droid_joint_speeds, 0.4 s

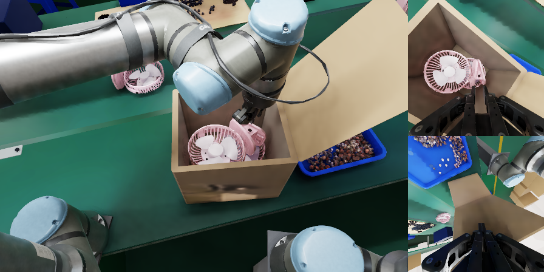R joints -110 -101 -71 -144 128 57, 374 -409 419, -35 75 -56, -91 -13 39, 1. L joints -138 -93 -99 -71 98 -96, 294 -156 254, 21 2 -98, 74 -66 15, 21. Camera -80 -115 761, 51 12 -85, 13 -99 -7

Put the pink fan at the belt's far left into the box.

[0.00, 0.00, 0.00, 0.00, 0.00, 0.00, 1.00, 0.38, 0.22, -0.14, 0.06, 0.05, -0.42, 0.76]
